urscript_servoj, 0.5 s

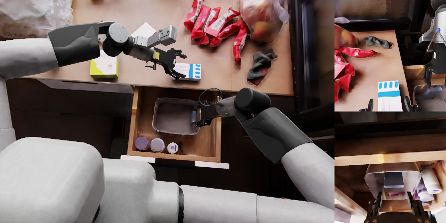R joints 0 114 -23 -120 -130 -6 -53, 270 -261 -4, 0 50 -87, -100 7 4, 53. L joints -102 13 117 -81 -89 8 -28, 437 -193 62, 0 -82 -57, -100 2 -3, 70. Camera 108 -161 759, 22 2 -98, 7 -100 0
servoj([0.0084, 1.9975, -0.3992, -2.1011, -2.2674, -0.1008, -0.9272]) # right
rq_move(62) # right
servoj([-1.7743, 0.2332, 2.0402, -1.4100, -1.5460, 0.1444, -0.4832]) # left
rq_move(2) # left

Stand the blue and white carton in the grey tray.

servoj([0.0488, 1.9043, -0.4550, -1.8565, -1.8831, -0.3283, -1.1265]) # right
rq_move(93) # right
servoj([-1.6976, 0.1731, 2.0647, -1.3460, -1.5164, 0.0978, -0.4589]) # left
